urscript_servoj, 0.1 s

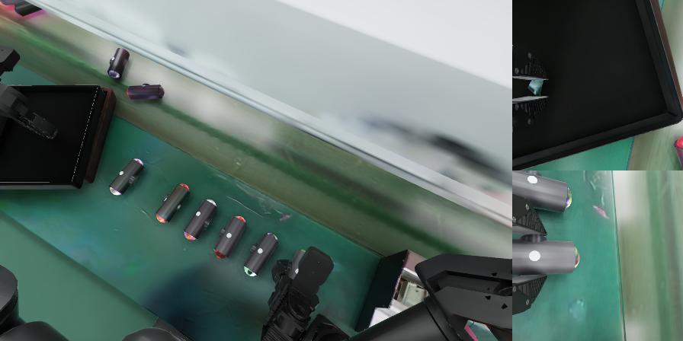R joints -96 -14 149 -145 -122 -67 -73, 281 -51 43, 47 8 -88, -2 -100 -10, 49. L joints -52 99 -59 -74 65 73 -35, 266 698 99, 6 -3 -100, 21 -98 4, 22. Camera 178 -1 780, 36 20 -91, 49 -87 0
servoj([-1.6669, -0.2382, 2.6075, -2.5336, -2.1245, -1.1642, -1.2707]) # right
rq_move(138) # right
servoj([-0.9080, 1.7217, -1.0333, -1.2956, 1.1424, 1.2664, -0.6177]) # left
rq_move(204) # left

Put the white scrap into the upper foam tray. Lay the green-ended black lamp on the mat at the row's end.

servoj([-1.6384, -0.2321, 2.6086, -2.5132, -2.0916, -1.1581, -1.2882]) # right
rq_move(237) # right
servoj([-0.8941, 1.6978, -1.0289, -1.2519, 1.1006, 1.2475, -0.6535]) # left
rq_move(255) # left
